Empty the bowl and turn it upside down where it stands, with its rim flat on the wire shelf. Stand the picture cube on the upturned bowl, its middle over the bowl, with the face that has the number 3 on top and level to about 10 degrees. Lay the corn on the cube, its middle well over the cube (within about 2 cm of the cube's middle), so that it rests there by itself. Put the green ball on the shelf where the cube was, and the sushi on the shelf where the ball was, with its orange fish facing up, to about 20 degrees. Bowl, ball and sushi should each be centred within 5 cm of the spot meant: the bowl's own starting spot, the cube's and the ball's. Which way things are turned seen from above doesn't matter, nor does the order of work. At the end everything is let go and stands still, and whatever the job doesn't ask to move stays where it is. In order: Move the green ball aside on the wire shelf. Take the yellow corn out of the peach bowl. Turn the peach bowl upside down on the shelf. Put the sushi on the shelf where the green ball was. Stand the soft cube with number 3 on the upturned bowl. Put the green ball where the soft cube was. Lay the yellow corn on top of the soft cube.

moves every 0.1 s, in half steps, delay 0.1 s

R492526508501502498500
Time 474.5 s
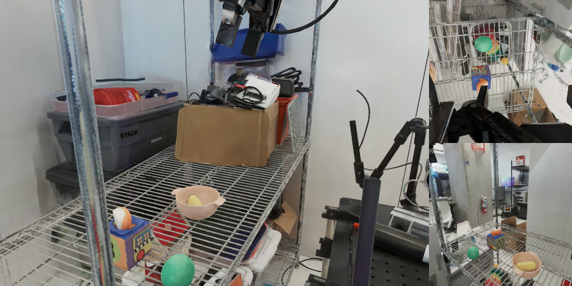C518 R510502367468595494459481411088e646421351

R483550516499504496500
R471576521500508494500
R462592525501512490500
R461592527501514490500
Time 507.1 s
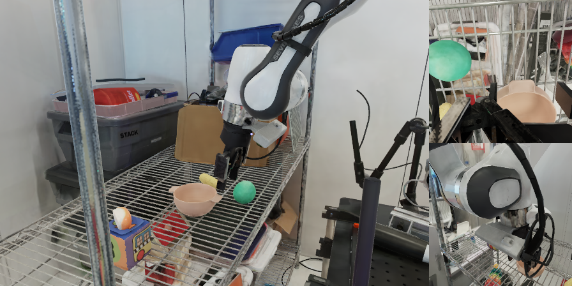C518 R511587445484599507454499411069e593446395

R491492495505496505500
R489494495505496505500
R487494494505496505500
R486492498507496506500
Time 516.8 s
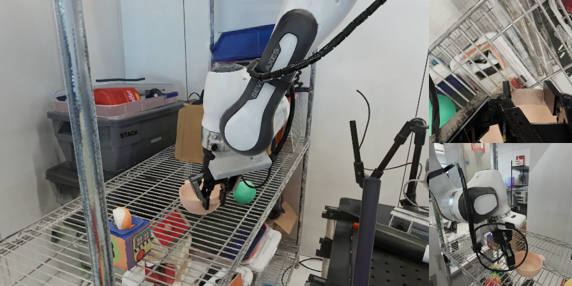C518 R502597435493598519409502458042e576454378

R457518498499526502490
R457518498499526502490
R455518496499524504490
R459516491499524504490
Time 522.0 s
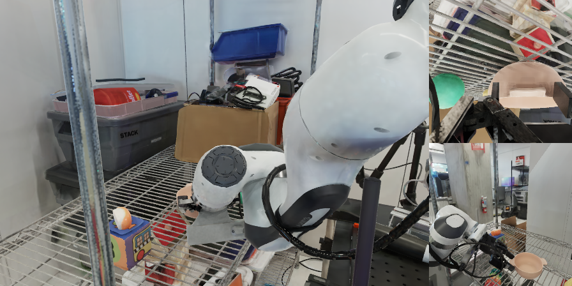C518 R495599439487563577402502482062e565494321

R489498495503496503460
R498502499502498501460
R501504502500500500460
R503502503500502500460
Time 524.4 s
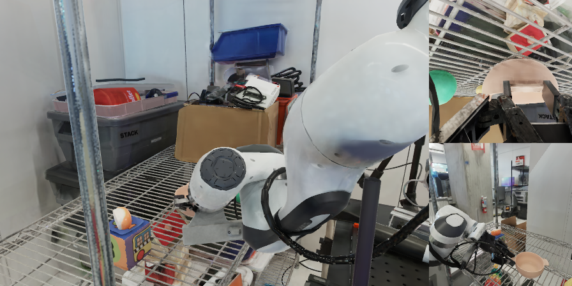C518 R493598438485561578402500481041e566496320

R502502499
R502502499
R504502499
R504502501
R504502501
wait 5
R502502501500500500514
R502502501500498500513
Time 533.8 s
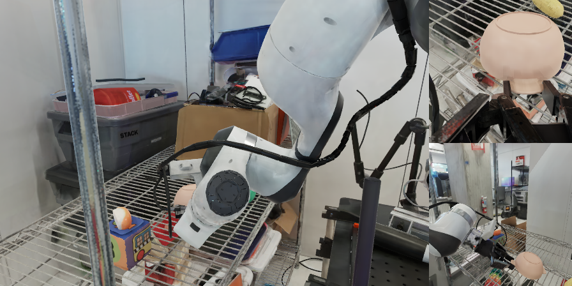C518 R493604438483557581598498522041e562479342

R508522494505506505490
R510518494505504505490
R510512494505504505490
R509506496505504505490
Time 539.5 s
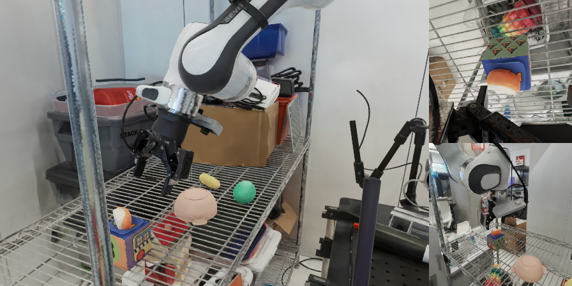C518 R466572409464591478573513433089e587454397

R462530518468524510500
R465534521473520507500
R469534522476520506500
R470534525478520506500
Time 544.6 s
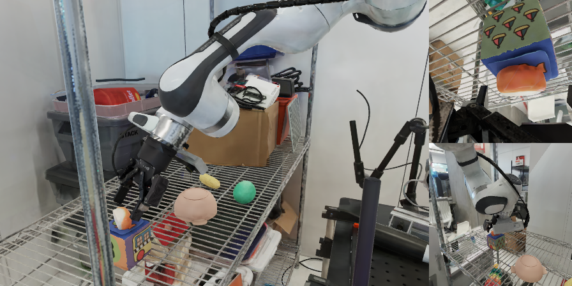C518 R454586404452580463560499420089e581472406

R483520501
R484518504
R484518504499500504460
R484518504499500504460
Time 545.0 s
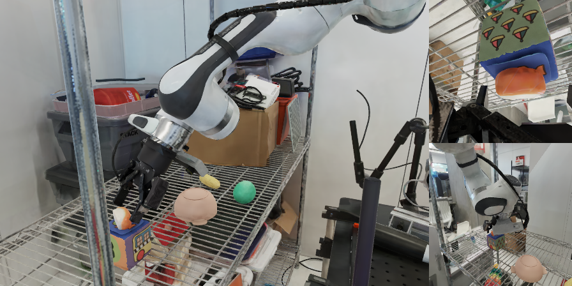C518 R454587404452580464560499420086e581473407

R484516504499500504460
R485510502499500504460
R488504499497500503460
R491498495498500501460
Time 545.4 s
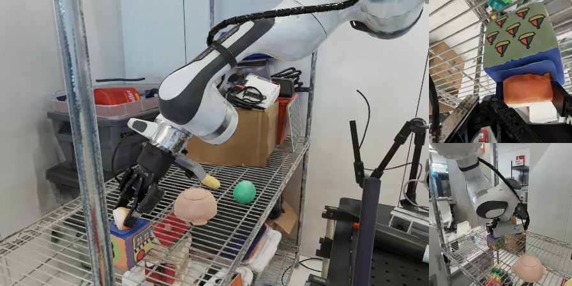C518 R452589405451579464560500420054e580476407

R497496497499500502460
R502496499500500500460
R504496499500500500460
R504498499
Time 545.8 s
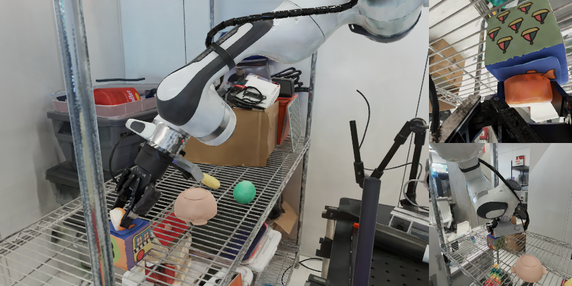C518 R451589404450579463559500419054e580477407

R504498499
R504498499
R504498501
R504498501
R504498499
R504498499
R504498499
R504498499
R506498500
R506498500
R504498499
R504498499
R504498499
R504498501
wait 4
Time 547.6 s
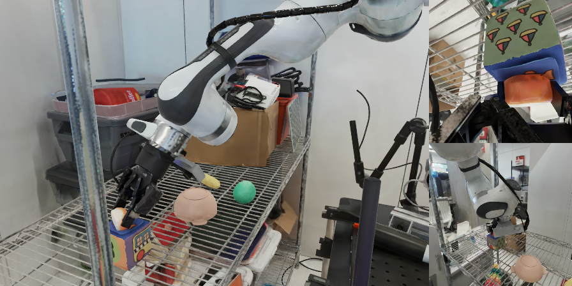C518 R452588404451579463559500420054e580475407

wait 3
R509490496502498499490
R518480495504496499490
R523468492514490496490
R527462491522486494490
R530468490532480490490
R534478489541476488490
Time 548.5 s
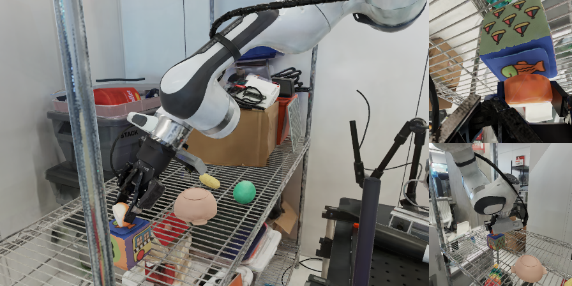C518 R454584403453582466564505423054e581470405

R537488485546474486490
R539494480548474484490
R539498480548474484490
R537500479549476487490
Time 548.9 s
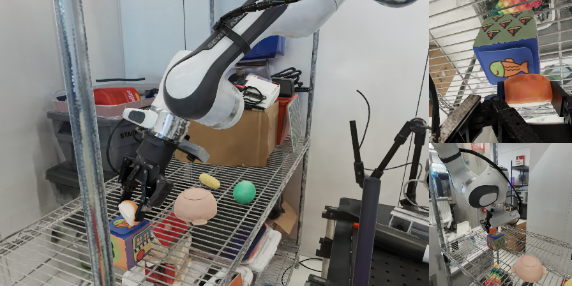C518 R460583400463590478576516437054e580462396

R537504479549476489490
R537506479549476489490
R536508477547474488490
R534508476547474488490
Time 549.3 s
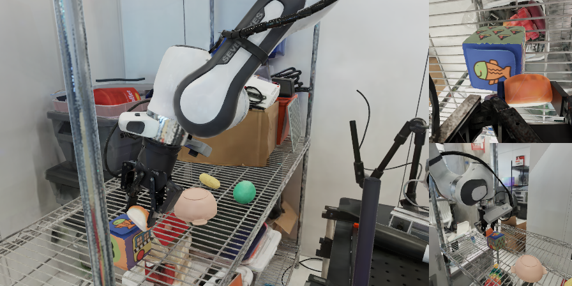C518 R466585398471596496585524453054e577456384

R530508473546474490490
R528508473546474490490
R523520471546474490490
R516530471546472490490
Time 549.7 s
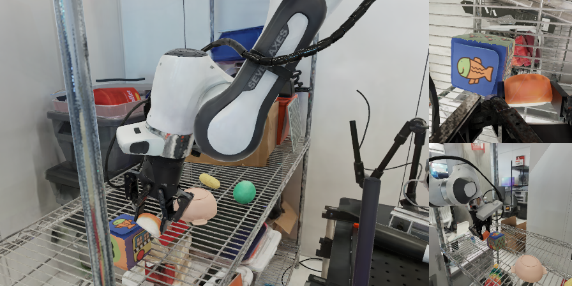C518 R471587395477596514592527472054e575453372

R514530471546472492490
R512530470546470492490
R514530473546470492490
R515530475546470492490
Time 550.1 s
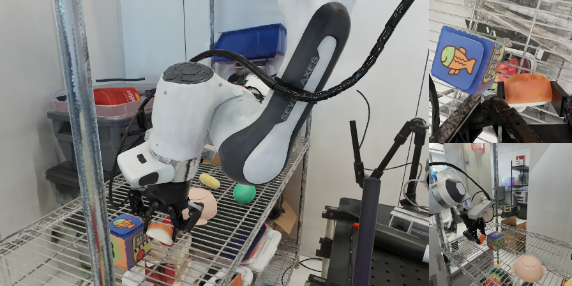C518 R477590393479592532596525491054e573453358

R513530475548470493490
R509530474548468493490
R504530470548468493490
R502530471548466493490
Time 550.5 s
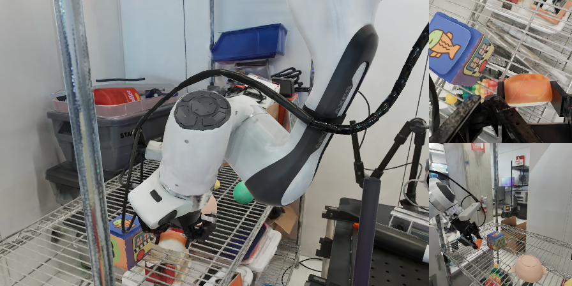C518 R483594391479585549598519510054e573456344

R499530473548466493490
R497528474550466493490
R486530475550468493490
R473532476549468495490
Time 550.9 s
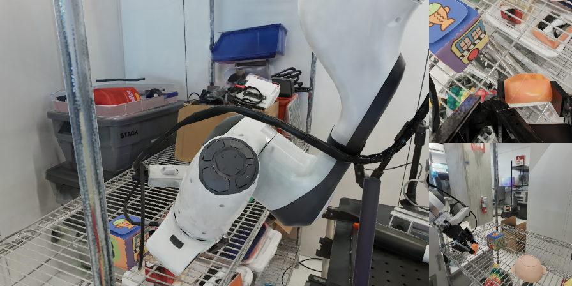C518 R487598388476575562596509527054e573462330

R467534478540474497490
R462532481531478500490
R459528484524484503490
R458522486520486503490
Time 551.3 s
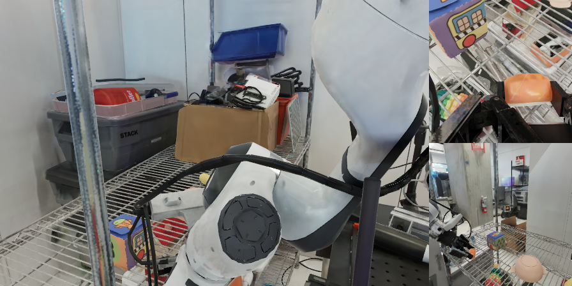C518 R489604387473567569593500536054e573469321

R459516484515488504490
R462514481513488506490
R467514478510490507490
R469514477510490507490
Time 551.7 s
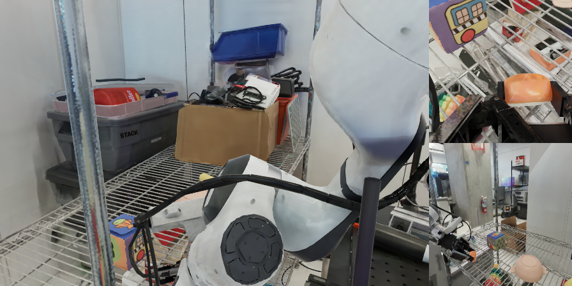C518 R489606387473566571593499537054e572473319

R469512477510490507490
R467508476509490507490
R465504478509492507490
R463502477507492506490
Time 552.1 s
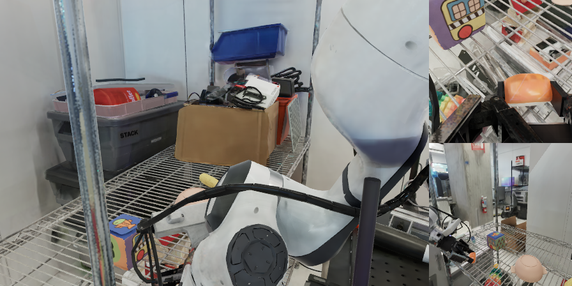C518 R490608387473565571593499537054e572474318

R462502479507492506490
R462502479507492506523
R468502481507492506523
R478502488507494504523
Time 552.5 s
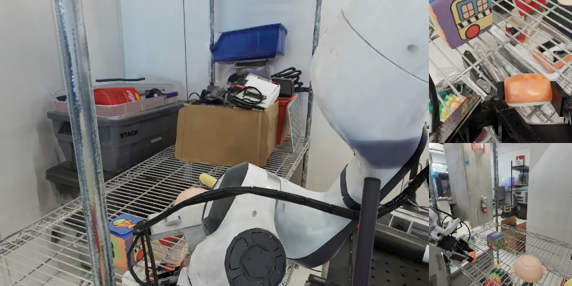C518 R487607385470563571592500539061e572476317

R489502495506496502516
R496502501502500501507
hold
R503498505
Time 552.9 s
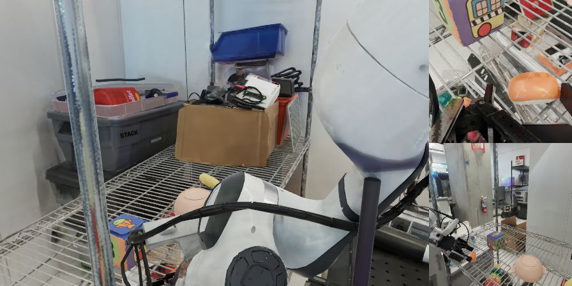C518 R485608384468561572591500541077e572478316

R503498503
R504500501
R504500499
R504500499
R504500499
R505500497
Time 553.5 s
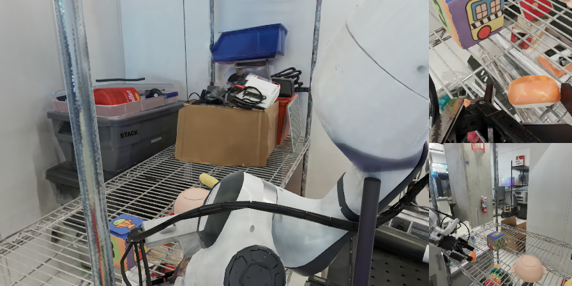C518 R485608385468561573591500541077e572478316

R505500497
R504500495
R504500495
R504500495
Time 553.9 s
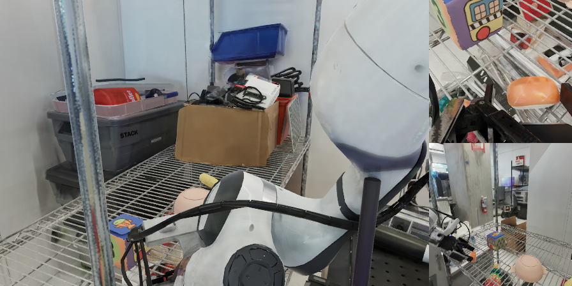C518 R485608385468561572591500540077e572478316

R505500497
R504500499
R504500499
R504500499
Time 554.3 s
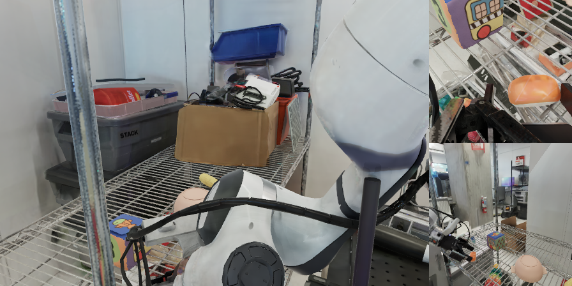C518 R485608384468562572592501540077e572477317

hold
hold
hold
hold
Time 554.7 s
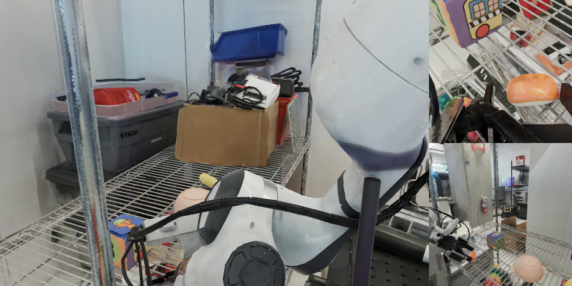C518 R485608384468562572592500540077e572477317

hold
R510484493
R521466485
R523450486498502499500
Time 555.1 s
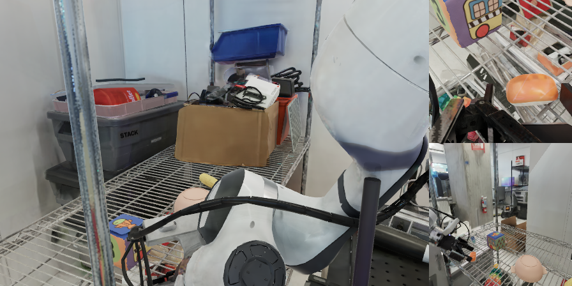C518 R486607384469562572592500540077e573475317

R520436487494506500500
R512428501487514501512
R506428514479522502512
R489436530470528502510
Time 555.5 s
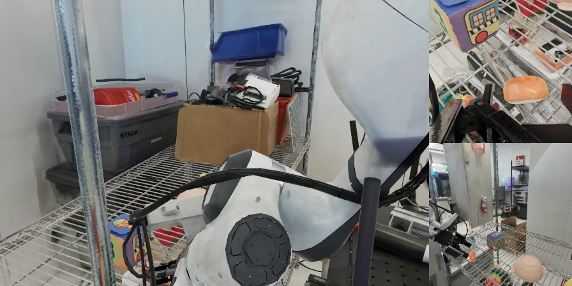C518 R487599382471566569593503536088e574467321

R476446543465532500500
R468456549463536500500
R461462551460536501500
R456470546462536502500
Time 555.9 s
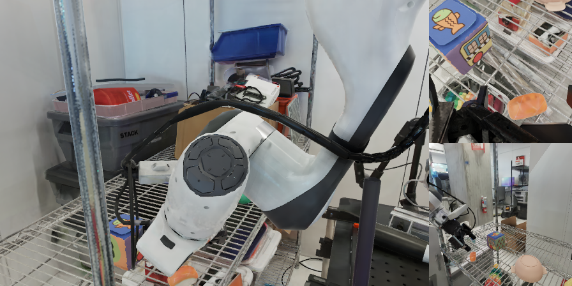C518 R484591389482579559598508518089e574457336

R453478541462534502500
R447498539463534500500
R439514539463536500500
R435522538463536500500
